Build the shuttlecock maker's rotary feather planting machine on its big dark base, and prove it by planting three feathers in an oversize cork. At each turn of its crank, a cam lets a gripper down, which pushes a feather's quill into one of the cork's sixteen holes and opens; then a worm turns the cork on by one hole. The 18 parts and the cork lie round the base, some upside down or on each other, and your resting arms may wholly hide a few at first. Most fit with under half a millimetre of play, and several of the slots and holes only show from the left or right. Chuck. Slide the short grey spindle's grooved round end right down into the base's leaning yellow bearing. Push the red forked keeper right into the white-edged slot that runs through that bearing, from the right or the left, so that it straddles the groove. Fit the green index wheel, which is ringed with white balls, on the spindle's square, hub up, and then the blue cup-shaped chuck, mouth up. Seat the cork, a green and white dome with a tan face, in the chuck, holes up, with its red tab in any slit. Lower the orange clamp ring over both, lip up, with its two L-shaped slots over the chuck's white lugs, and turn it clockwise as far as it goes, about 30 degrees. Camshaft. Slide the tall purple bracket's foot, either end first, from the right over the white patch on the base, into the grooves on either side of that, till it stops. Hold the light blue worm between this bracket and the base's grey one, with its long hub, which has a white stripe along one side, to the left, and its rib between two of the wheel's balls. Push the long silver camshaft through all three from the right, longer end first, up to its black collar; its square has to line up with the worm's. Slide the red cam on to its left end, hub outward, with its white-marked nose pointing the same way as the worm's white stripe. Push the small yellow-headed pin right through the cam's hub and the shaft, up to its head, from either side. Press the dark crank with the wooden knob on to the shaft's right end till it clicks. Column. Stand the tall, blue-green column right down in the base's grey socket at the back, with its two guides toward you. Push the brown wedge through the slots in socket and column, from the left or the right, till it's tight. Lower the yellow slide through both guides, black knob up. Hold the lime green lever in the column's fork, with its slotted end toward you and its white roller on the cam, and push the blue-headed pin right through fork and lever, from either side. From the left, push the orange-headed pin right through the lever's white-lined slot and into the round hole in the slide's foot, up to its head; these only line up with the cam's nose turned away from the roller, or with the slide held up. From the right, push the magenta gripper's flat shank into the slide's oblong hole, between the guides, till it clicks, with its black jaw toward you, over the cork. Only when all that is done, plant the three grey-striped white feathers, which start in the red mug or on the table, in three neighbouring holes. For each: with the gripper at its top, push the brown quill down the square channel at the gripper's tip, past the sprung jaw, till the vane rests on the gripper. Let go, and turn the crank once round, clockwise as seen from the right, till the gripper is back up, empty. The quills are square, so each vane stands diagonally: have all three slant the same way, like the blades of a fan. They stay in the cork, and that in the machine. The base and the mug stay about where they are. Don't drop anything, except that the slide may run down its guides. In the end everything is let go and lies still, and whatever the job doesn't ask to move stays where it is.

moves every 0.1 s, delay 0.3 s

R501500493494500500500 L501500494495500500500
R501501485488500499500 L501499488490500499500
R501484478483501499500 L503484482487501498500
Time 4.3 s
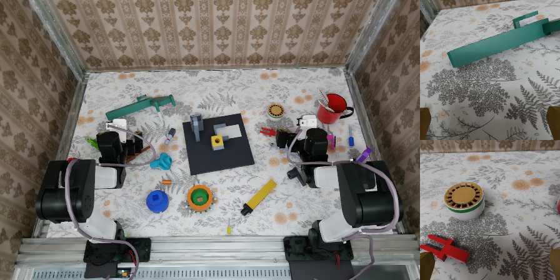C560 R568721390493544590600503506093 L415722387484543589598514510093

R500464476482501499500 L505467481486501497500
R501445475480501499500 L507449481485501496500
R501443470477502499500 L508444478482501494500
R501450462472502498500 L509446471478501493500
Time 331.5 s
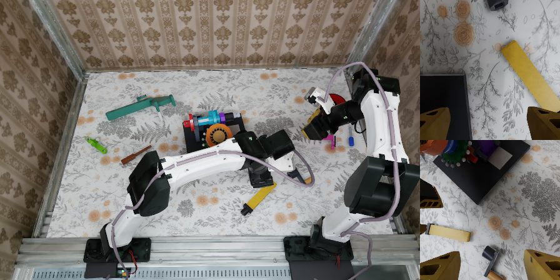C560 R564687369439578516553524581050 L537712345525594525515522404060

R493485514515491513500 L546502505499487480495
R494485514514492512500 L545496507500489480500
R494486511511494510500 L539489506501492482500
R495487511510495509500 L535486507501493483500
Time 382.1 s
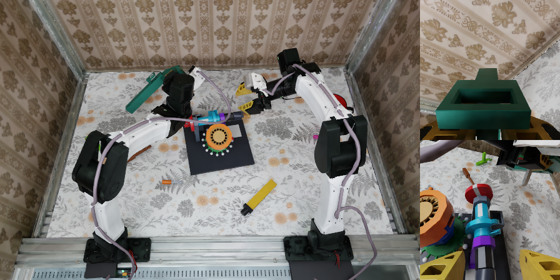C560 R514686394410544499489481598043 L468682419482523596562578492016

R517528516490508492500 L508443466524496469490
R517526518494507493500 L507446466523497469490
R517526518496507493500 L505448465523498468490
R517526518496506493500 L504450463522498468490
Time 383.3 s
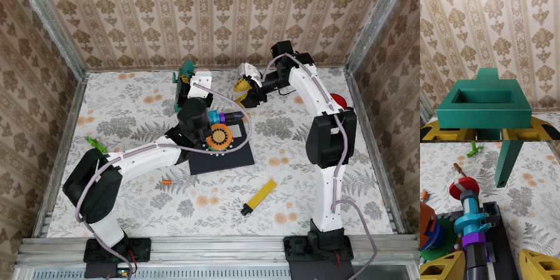C560 R513690400414551499498500600043 L481658397481492598596521520016

R499498499 L503490484507503489490
R499498499 L504492485506503490490
L505495486506504491490
L505497488505504492490
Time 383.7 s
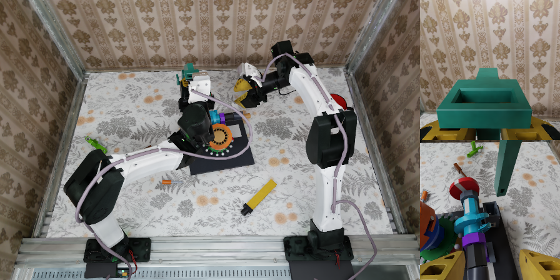C560 R513690400414551499498500600043 L482658393479489597597510522016

L505498489505504493490
L504497491504503494490
L503498492504503495490
L503499493503503496490
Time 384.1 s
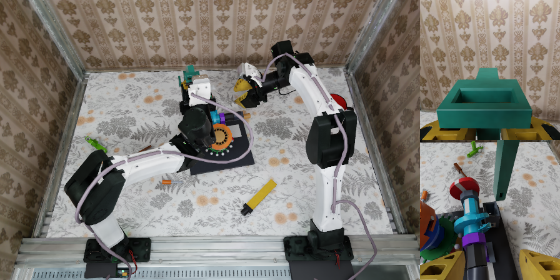C560 R513690400414551499498499600043 L483657392479487597597506521016

L503499493503503496490
L504500493502503497490
L503499494502503497490
L502497496502502497490
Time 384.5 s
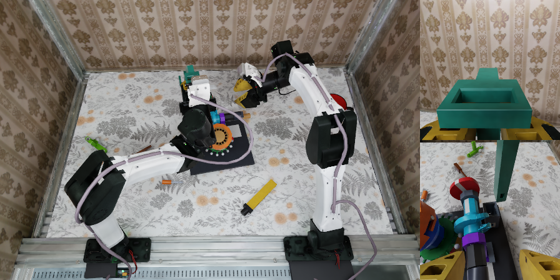C560 R513690400414551499498499600043 L483657391479486597598503522016

L500496498502502498490
L500495499
L500496499
L501496500
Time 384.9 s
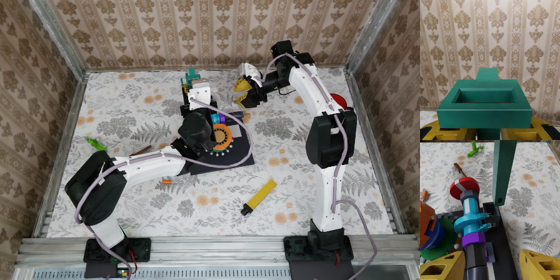C560 R513690400414551499498499600043 L484658390480486597598501520016

L501496500
L501496500
L501496500
L500497500
L499497500
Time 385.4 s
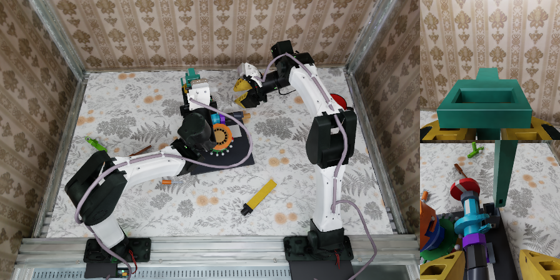C560 R513690400414551499498499600043 L484658389481486597598500520016

L499497499
L498497499
L498498500
hold
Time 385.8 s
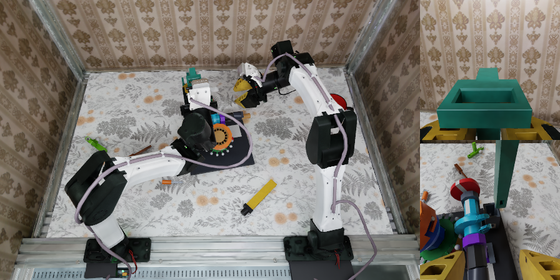C560 R513690400414551499498499600043 L484658389482485597598500518016

hold
hold
hold
hold
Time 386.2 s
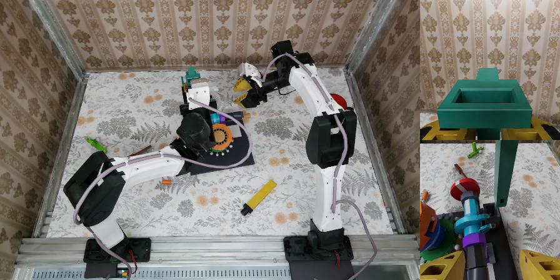C560 R513690400414551499498499600043 L484657389482485597598500518016

hold
L500503498499499501490
L499503495
L499506493
L498508491499498500490
L500508490
L500506491
L498504492501497498490
L498504493501497498490
L499507493500497499490
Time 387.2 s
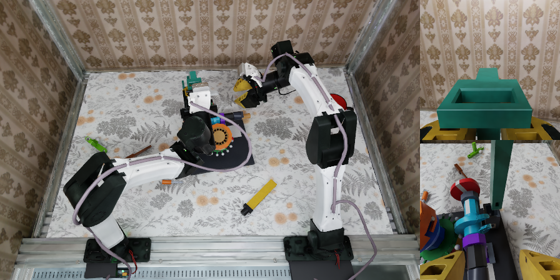C560 R513690400414551499498499600043 L485660388483486598599502517016

L500507494500497499490
L499507495500497500490
L498507497500497500490
L498509498499496501490
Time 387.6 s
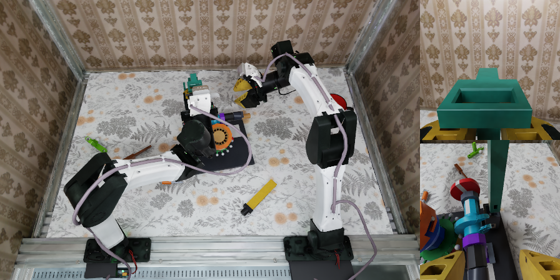C560 R513690400414551498498499600043 L485660386484485598599500516016

L499509498499497501490
L499509498499497501490
L499509499499497501490
L500509499498497501490
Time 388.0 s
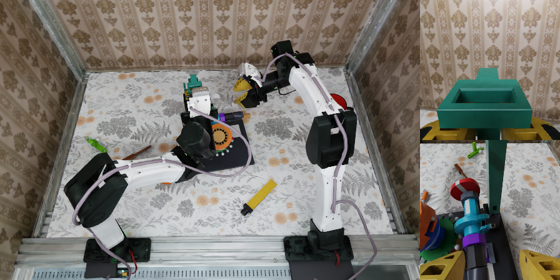C560 R513690400414551498498499600043 L485660386484484597599499516016

L500508499498497501490
L500509499498497501490
L500508499499497501490
L501508500
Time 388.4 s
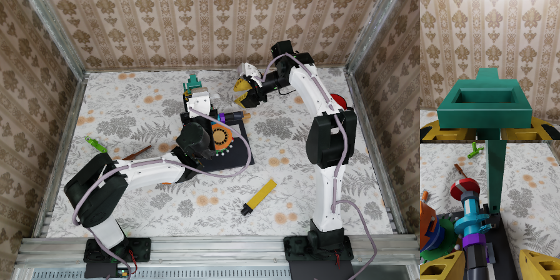C560 R513690400414551499498499600043 L485660385484484597599499516016

L501508501
L502507502
L501504501
hold
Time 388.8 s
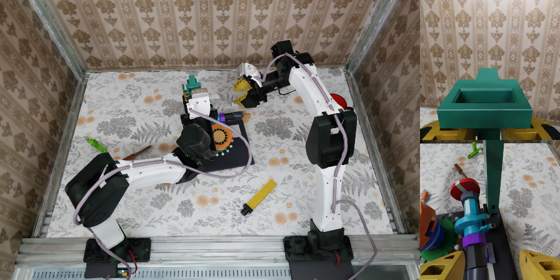C560 R513690400414551498498499600043 L484661385481484597598498519016

hold
hold
L500502501499500500504
L500502501
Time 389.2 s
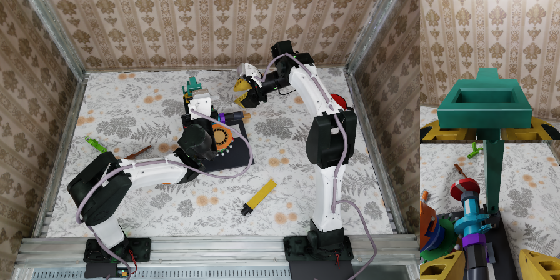C560 R513690400414551498498499600043 L484662385481485597598499520016

L500507501
L500510501498500501500
L500510501
L499510502498499501500
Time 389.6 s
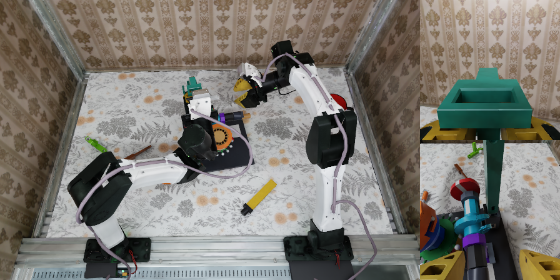C560 R513690400414551498498499600043 L484662385481485597598499520016

L498513503497499502500
L498515503497498503500
L496517503496498504500
L496516503496498504500
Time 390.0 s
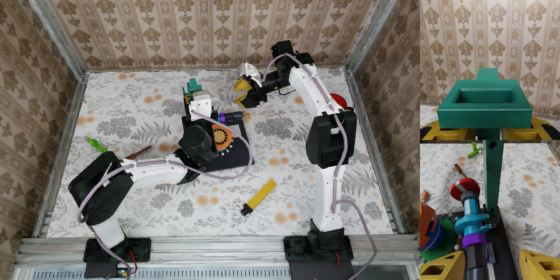C560 R513690400414551498498499600043 L485664385481486597598500519016

L496516503497498504500
L496517503497498504500
L496519503497498504500
L496517502497498503500
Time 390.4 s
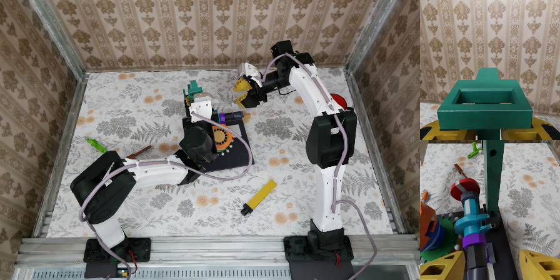C560 R513690400414551498498499600043 L485666385481486597598500519016

L496516502498498503500
L496516502498498503500
L495517502498498503500
L495515502498497503500
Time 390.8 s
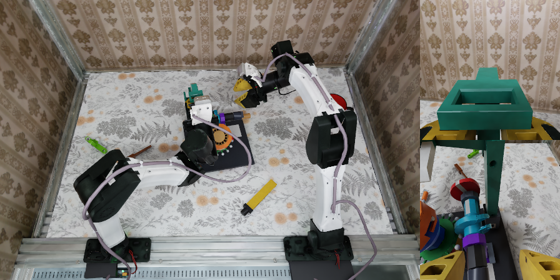C560 R513690400414551498498499600043 L485670385481487597598501519016

L495515502498497503500
L495515502498497503500
L495516502498498503500
L495518502498498503500
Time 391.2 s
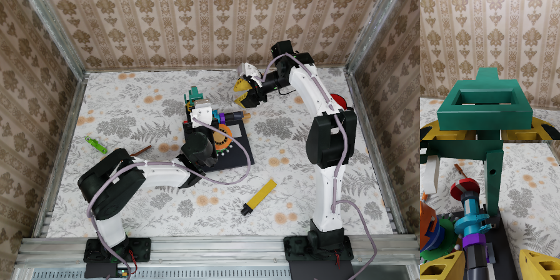C560 R513690400414551498498499600043 L485673385482487597598501519016

L495518502498498503500
L496517502498498503500
L496515502498498503500
L495515502498497503500
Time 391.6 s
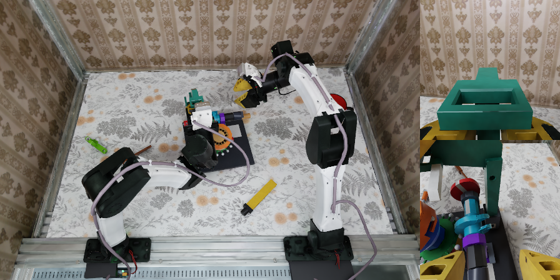C560 R513690400414551498498499600043 L485676385482487597598501519016

L495517503496497505500
L494521504495497506500
L495521504494497507500
L495525503493497508500
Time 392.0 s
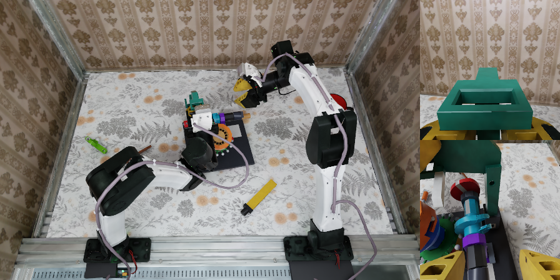C560 R513690400414551498498499600043 L485678385481486597598500519016

L495529504492496510500
L495529504492496510500
L494533504490496511500
L494537505489496513500
